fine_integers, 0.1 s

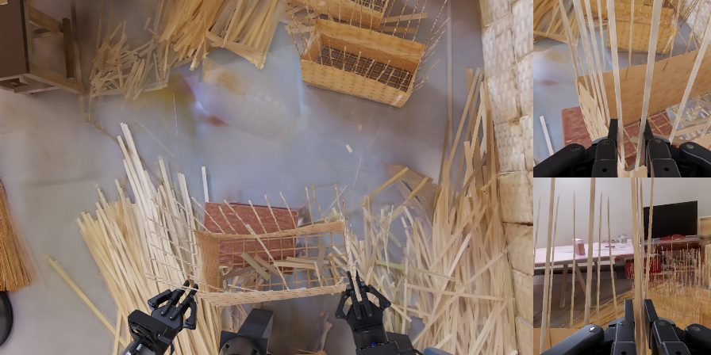R 412 -37 348, 93 36 -3, 36 -93 -9, 11. L 325 352 351, 64 -24 -73, -20 -97 14, 20. Camera 633 25 1263, -2 18 -98, 10 -98 -18
41211,-3673,34793,-20271,-2810,-19397,1084,32451,35212,35093,27369,-2076,10383,2034

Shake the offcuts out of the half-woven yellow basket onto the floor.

42742,-6834,35145,-21439,-2716,-17892,2,33954,31910,35690,27663,-1762,8706,5
